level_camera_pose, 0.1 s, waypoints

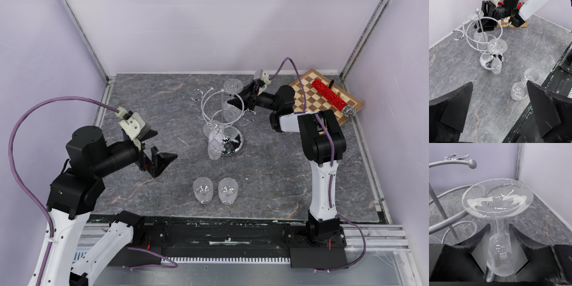R 45 771 638, -96 -14 25, 25 1 97, 33. L -153 598 341, 74 26 62, 64 1 -77, 89. Camera 952, -2 87 50, 100 3 0
R511693410404486525525501597033 L462649335574526562564501423089

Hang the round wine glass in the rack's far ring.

R521690407404486525525501597034 L462649335575526561563500423089
